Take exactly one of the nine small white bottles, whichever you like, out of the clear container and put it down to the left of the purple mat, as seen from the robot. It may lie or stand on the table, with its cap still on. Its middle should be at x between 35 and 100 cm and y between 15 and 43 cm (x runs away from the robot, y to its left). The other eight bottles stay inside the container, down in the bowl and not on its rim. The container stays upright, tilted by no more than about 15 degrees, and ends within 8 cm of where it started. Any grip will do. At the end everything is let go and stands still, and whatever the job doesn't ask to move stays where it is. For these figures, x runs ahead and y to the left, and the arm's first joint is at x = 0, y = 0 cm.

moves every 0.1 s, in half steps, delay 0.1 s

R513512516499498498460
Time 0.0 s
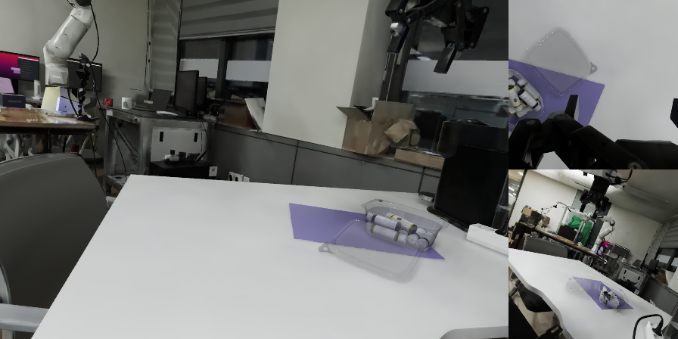C511 R558480380481598508405484473089e597389261

R526524533500496497460
R543538550499494496460
R555548569499494493468
R561550576499492493477
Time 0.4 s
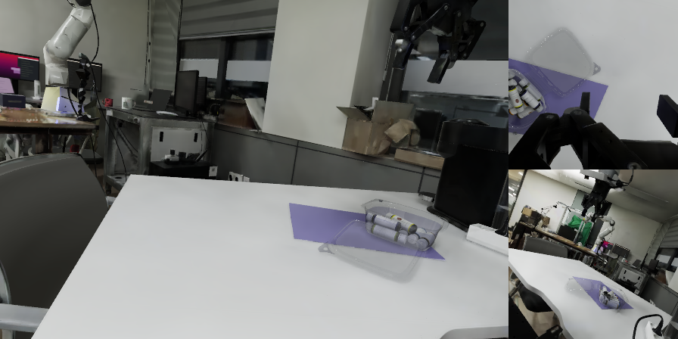C511 R562485383482598507405484472059e597388265

R561552582498492491486
R561554582498490491500
R559554583498490491500
R559556580498490491500
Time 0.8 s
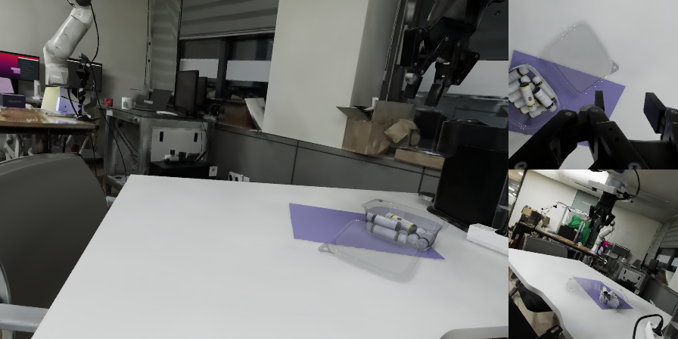C511 R570493392484599505406487470045e594387277

R559558580498490491500
R559558580500490490500
R544540562499492493500
R543542560499492493500
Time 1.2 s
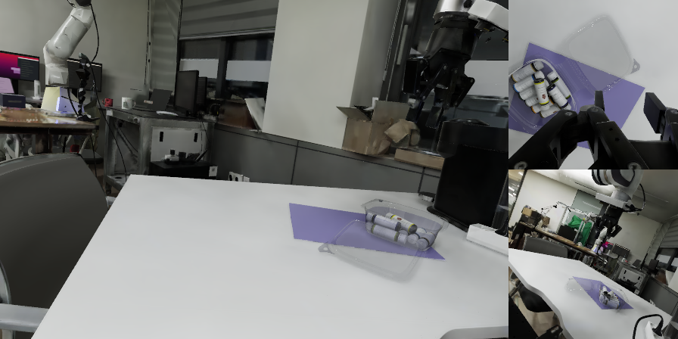C511 R576501400487599504406489467045e592388288

R544546562499492493500
R551554570501492492500
R542542556501494494500
R542548556501492494500
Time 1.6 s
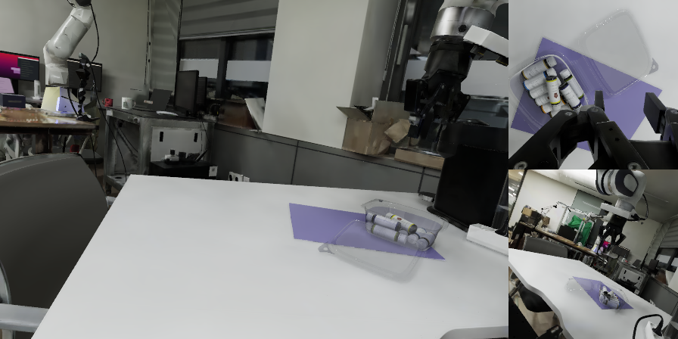C511 R583509408490599502407492465045e590390299

R542552559501492494500
R547560565501492494500
R535546554502494496500
R535552554499494496500
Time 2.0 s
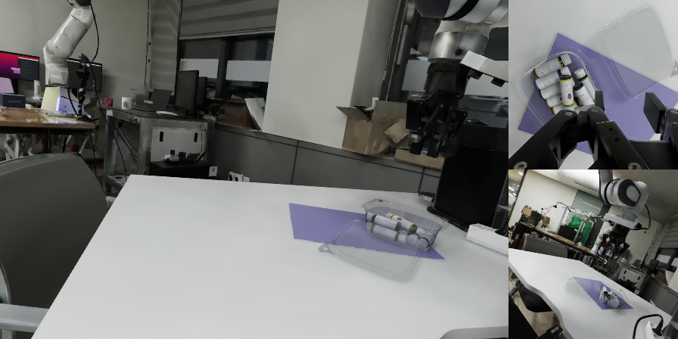C511 R587516413493600502408494462045e589393307

R534558555500492497500
R539566561499492496500
R540576563501492494500
R539580561501492494500
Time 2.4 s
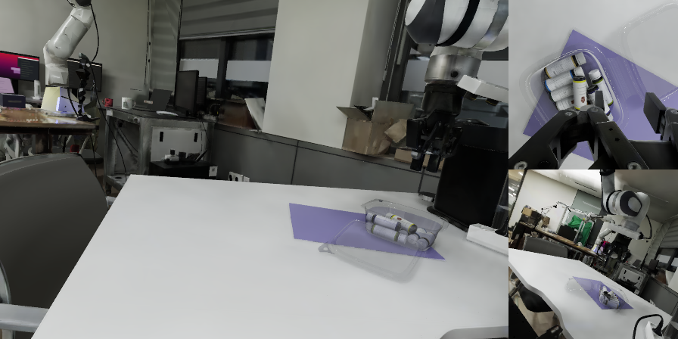C511 R592525418496600500409496460045e588397316

R534576558500492497500
R525556547502494499500
R521546542
R514538537503496500500
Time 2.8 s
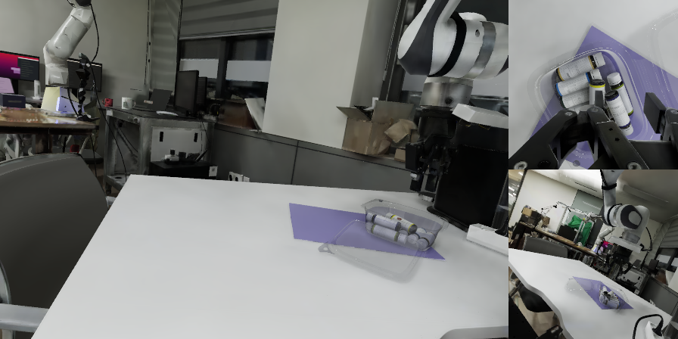C511 R597536423499600499410499457045e587403326

R512532534
R509528531503496500500
R508524527
R506516523
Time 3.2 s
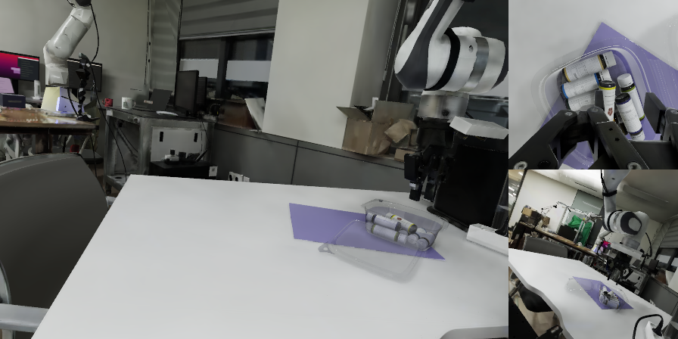C511 R599542426501600499410500456045e586407331

R505512522
R505512522
R505514522
R503516520503498503500
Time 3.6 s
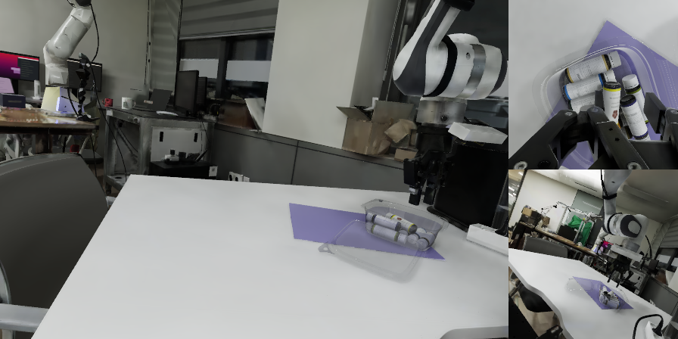C511 R600544427501600499410500456045e586408332

R502514519
R499508518
R499502518
R498498517
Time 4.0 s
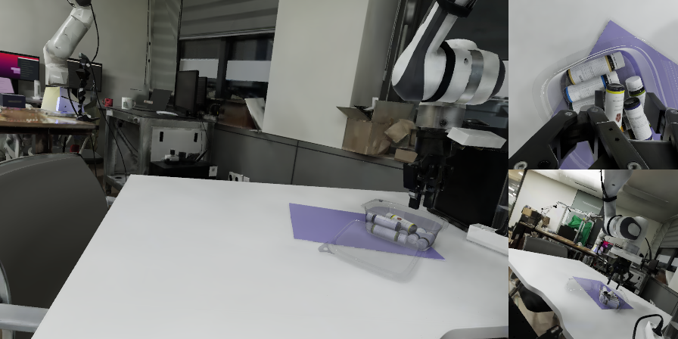C511 R600546427501600499410501455045e586410334

R500498516
R498498514
R500498513
R501500507
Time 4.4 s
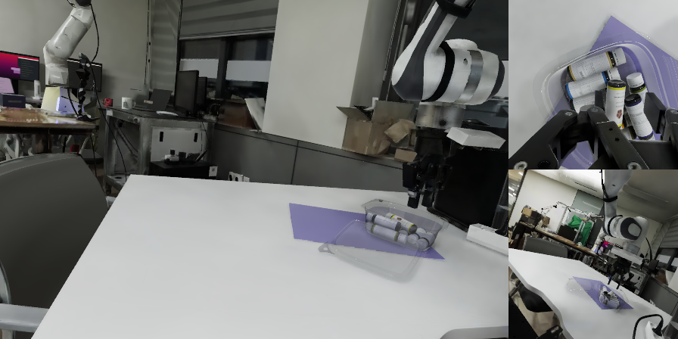C511 R600545429500600500411500455045e587410334

R501500504
hold
hold
hold
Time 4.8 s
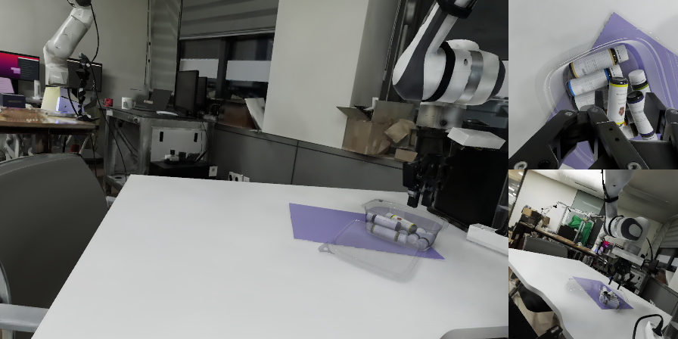C511 R600546429500600500411500455045e587411335

hold
R499524498
R496544498
R496552498
R497554497
R499546498
R501538502
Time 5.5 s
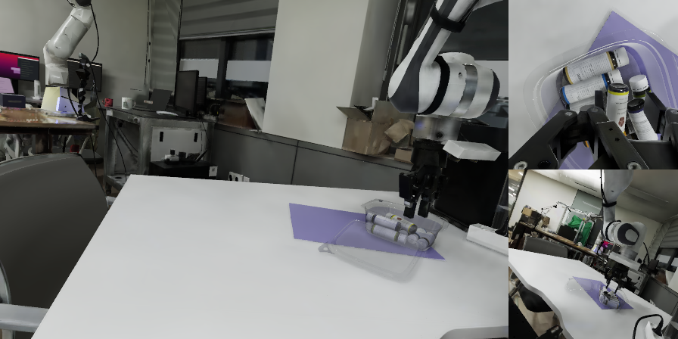C511 R599554429500600500411500455045e587414338

R503530503
R503524503
R501518502
R500516503
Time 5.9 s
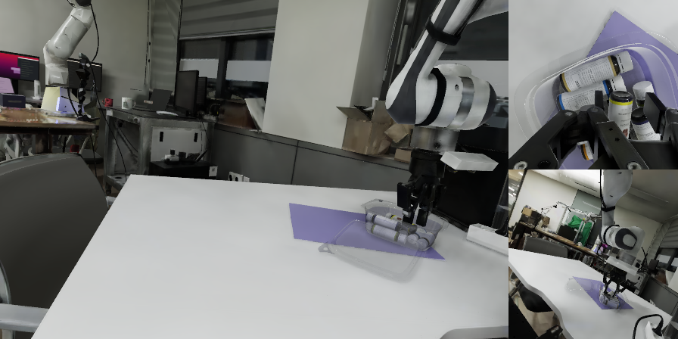C511 R600558429500600500411500455045e587417340

R500516503
R500516503
R501514502
R501508502
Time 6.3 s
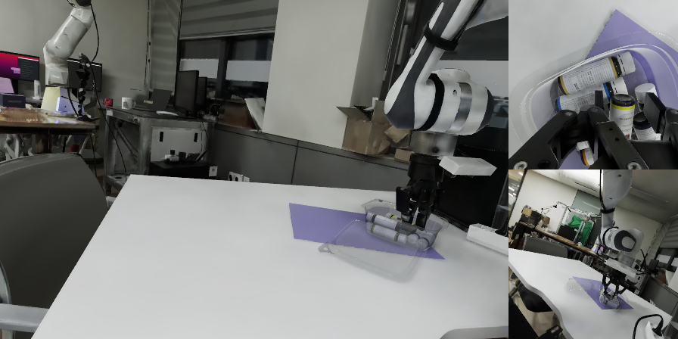C511 R599560429500600500411500455045e587418341

R501504502
hold
hold
hold
R500500500500500500460
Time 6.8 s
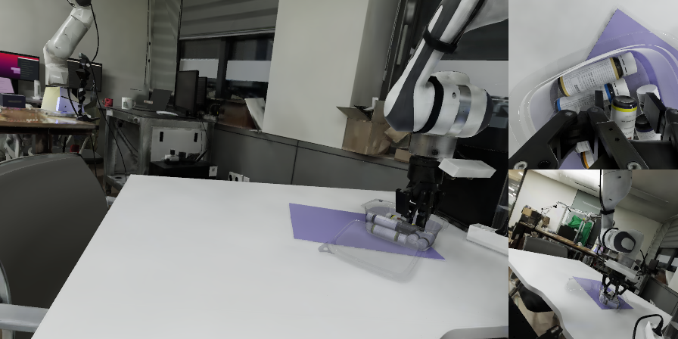C511 R600561429500600500411500455045e587418341

R500500500500500500460
R500500500500500500460
R500500500500500500468
R500500500500500500477
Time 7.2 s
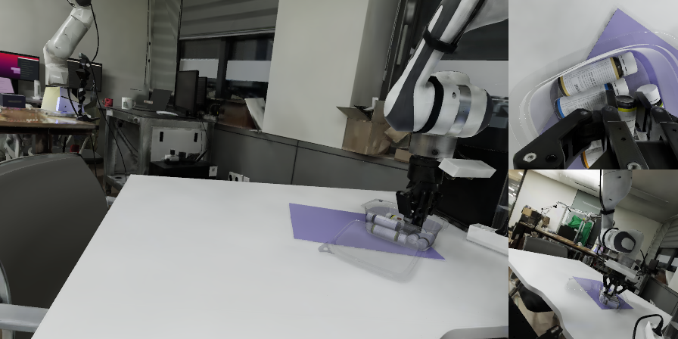C511 R600561429500600500411500455024e587418341

R499500498500500500477
R499484498500500500477
R499468498
R499442498
R499418496
R500410490
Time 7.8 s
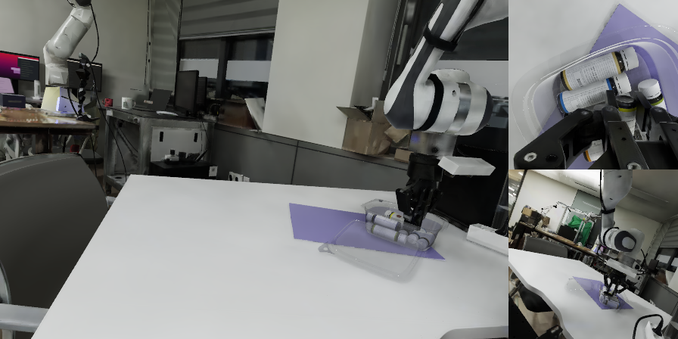C511 R599559431499600501411500455023e587417341

R502410483
R505434478
R506458475495500497490
R506476472493500495490
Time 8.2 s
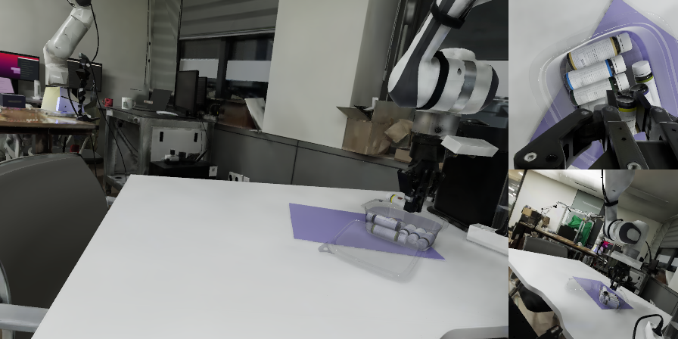C511 R599549433498600503411499455023e587413337

R507486471493500495490
R506488472493500495490
R507486474493500495490
R505486478496500495490
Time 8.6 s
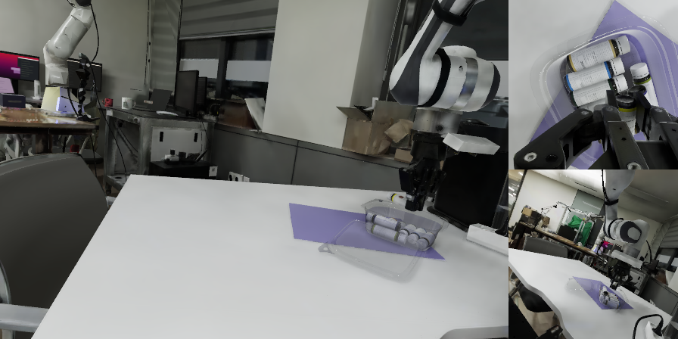C511 R599548431498600501411499455023e587412336

R500486484
R498490491
R496496495
hold
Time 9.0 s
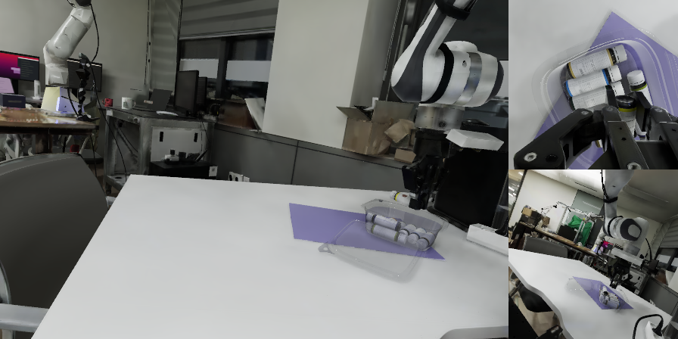C511 R600546429500600500411500455023e587411335

hold
R503504503
R504502505
R501502504
R501502504
R501502504
R501502504
R501502504
R501502504
R501502504
R501502504
R501502504
R501502504
R501502504
R475496497
R447492489
R421486481
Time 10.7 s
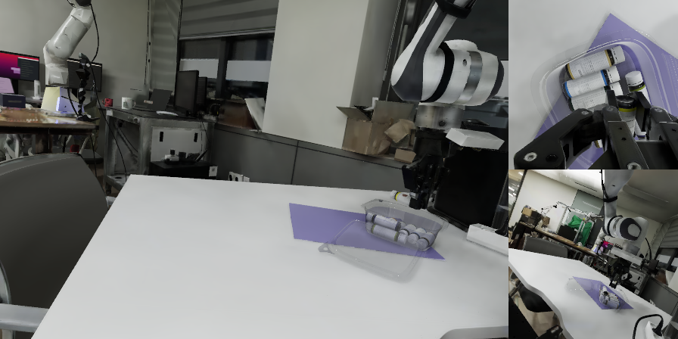C511 R598546429500600500411500455023e586410334

R403482472
R397478465
R422478463
R425478460
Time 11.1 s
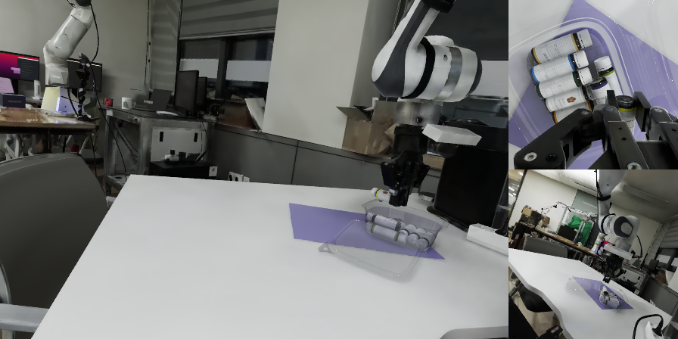C511 R584545427500600500411500454023e582409332

R425478458
R415480455
R427482461
R425484460
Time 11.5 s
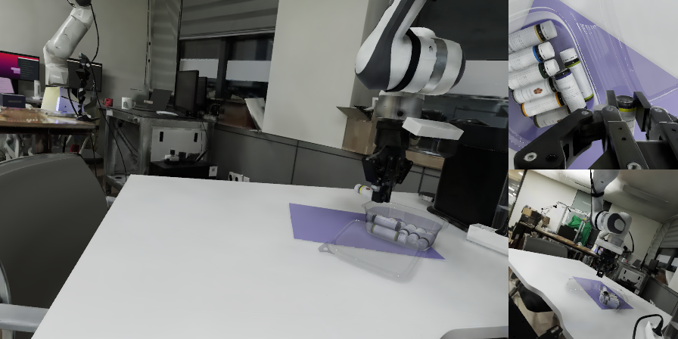C511 R572543424500600499411500454023e578407329

R422486460
R415486458
R429488462
R426490462
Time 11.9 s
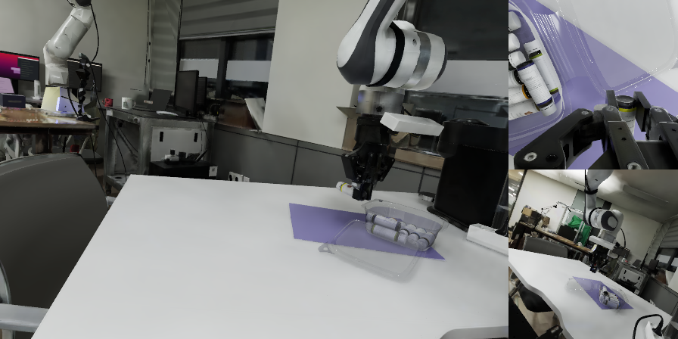C511 R560543420500600499411500454023e575406327

R425490460
R416492460
R430492464
R427494464
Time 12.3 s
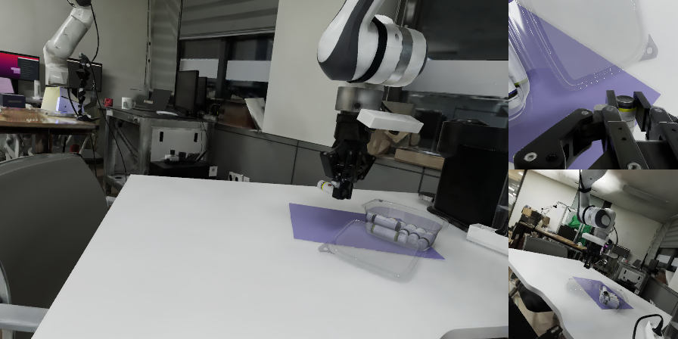C511 R548543416500600499411500454023e571406326

R426496462
R417498461
R431498465
R430504467
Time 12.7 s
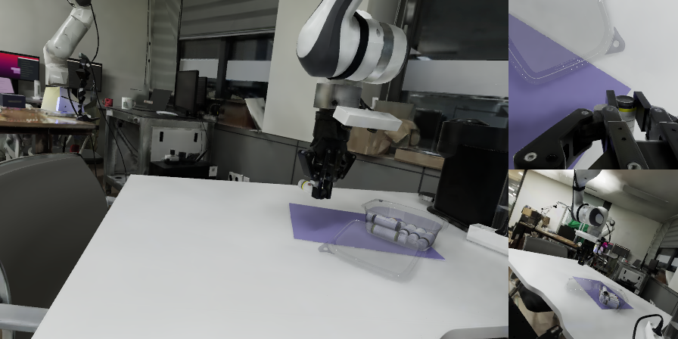C511 R537543412500600499411500454023e568406324

R427508469
R418514468
R432516475
R428524478
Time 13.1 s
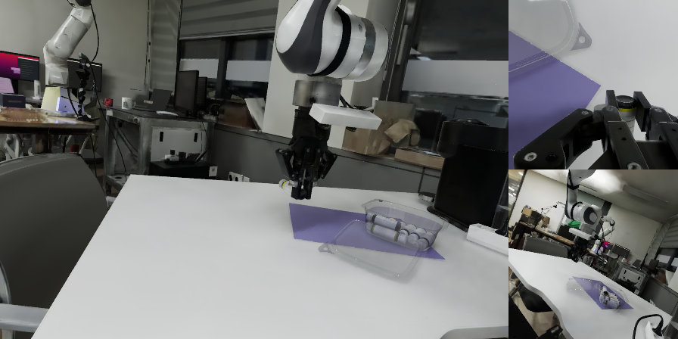C511 R526544408500600500411500454023e564407323

R427532482
R418538481
R430536487
R433546487
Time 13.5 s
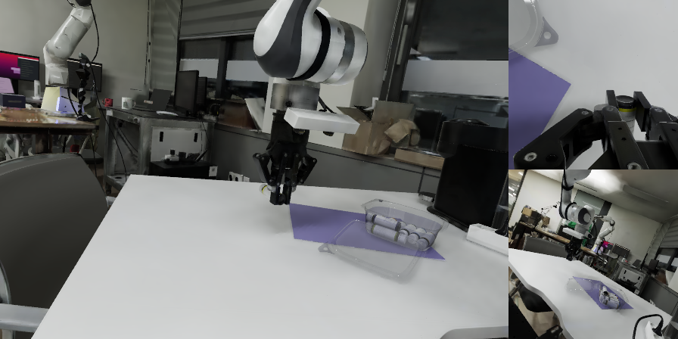C511 R516547405500600500411500454023e560409323

R434558489
R440560489
R447574491
R457582494
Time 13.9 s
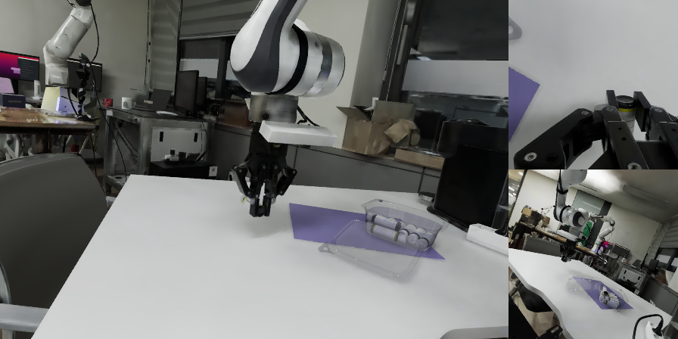C511 R507555402500600500411500454023e555414326

R469580499
R478574502
R485552504
R488534504
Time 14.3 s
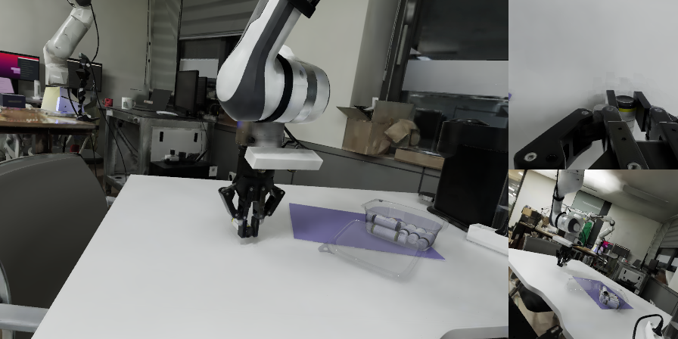C511 R504565401501600500411500454023e551420328

R490518503
R491508502
R492504499500502503540
R493502498500502503540
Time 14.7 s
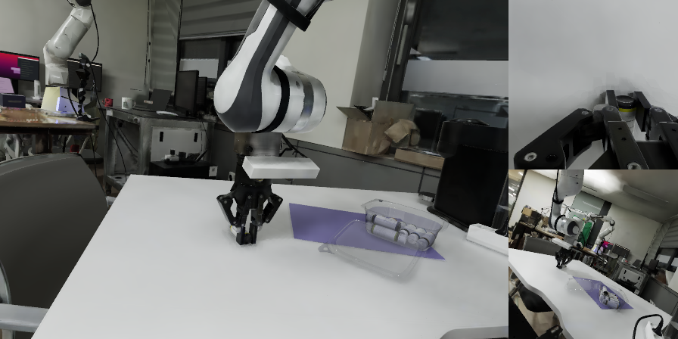C511 R504568402501600500411501454023e550422330

R493502498500502503540
R495504497498502501540
R496486498498502501540
R499468498498502501540
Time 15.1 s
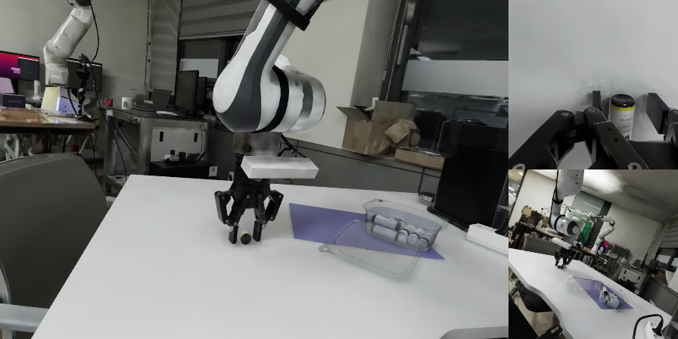C511 R503568402500600500411500454058e550422330

R500432500500502500532
R503398495497502500523
R507372489497500500514
R512358486496500498506
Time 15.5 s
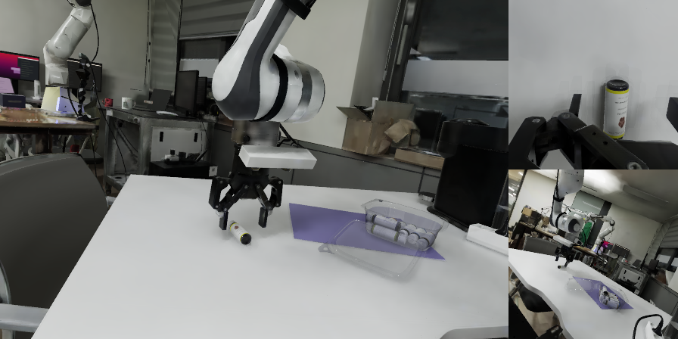C511 R500559404499600501411499455089e551418328

R519392482
R525434477
R527470476
R525492477496500495500
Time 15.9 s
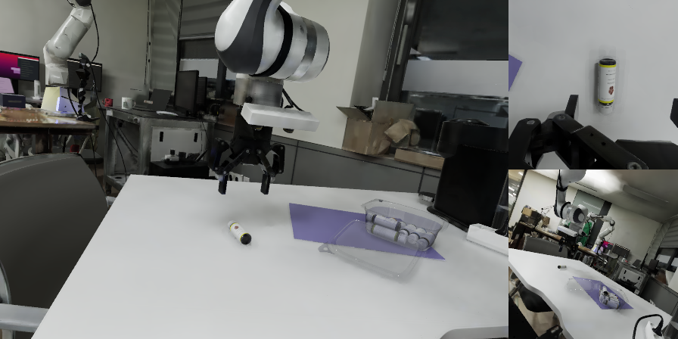C511 R500546404498600501411498455089e555412324

R525496480498500494500
R522494482
R517490486
R510488490
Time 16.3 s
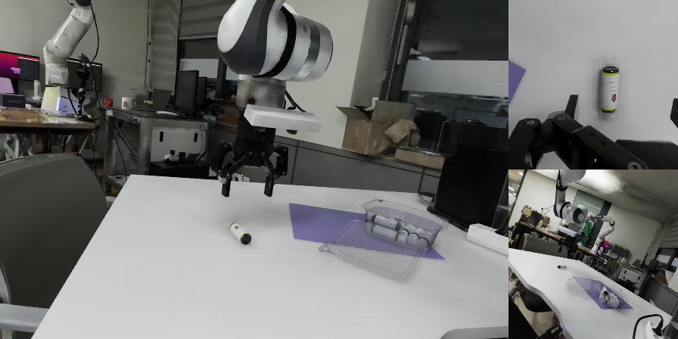C511 R502547402499600500410499455089e555411323

R505488493
R502492496
hold
hold
